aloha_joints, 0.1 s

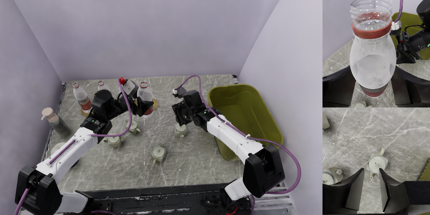R joints 25 86 67 -26 -3 -1, 356 -125 170, 61 34 -72, 48 -87 -1, 30. L joints -27 82 63 15 29 2, 367 25 323, 55 -83 -5, -83 -55 -1, 61. Camera -124 -5 955, 57 -4 -82, -6 -100 0
[-0.478, 1.429, 1.105, 0.257, 0.499, 0.041, 0.72, 0.437, 1.507, 1.163, -0.459, -0.053, -0.026, 0.36]

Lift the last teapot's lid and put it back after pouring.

[-0.478, 1.429, 1.105, 0.257, 0.499, 0.041, 0.66, 0.422, 1.552, 1.130, -0.408, -0.016, 0.001, 0.35]
